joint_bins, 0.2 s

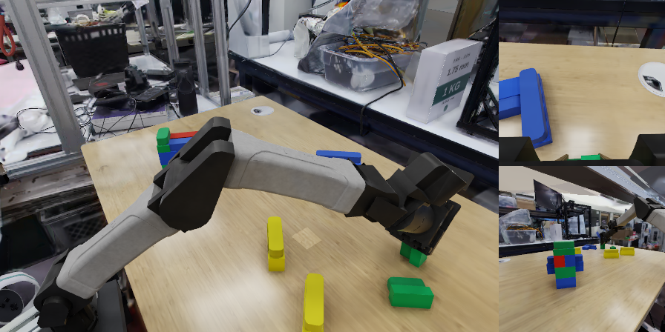R joints -19 143 120 -17 -24 -19, 619 -154 46, 80 15 -58, 20 -98 1, 32. Camera 161 -406 514, 34 76 -55, 90 -43 -5

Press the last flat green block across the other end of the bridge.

128 122 123 130 127 133 0
